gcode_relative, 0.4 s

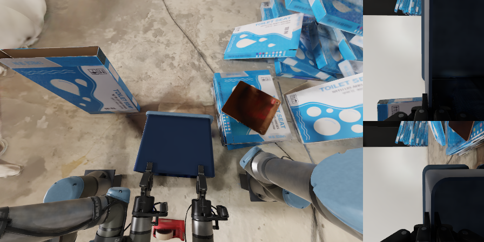R 85 -86 376, 99 -6 -14, -14 1 -99, 6. L 98 132 376, 99 -6 -14, -14 0 -99, 6. Camera 95 -2 968, 33 -1 -94, -1 -100 0

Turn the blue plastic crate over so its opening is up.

T1 G91 G1 X4.9 Y0.1 Z9.3 A0.1 B1.6 C0.1 S0.0
T2 G91 G1 X5.2 Y-0.3 Z9.0 A0.2 B1.6 C-0.1 S0.0
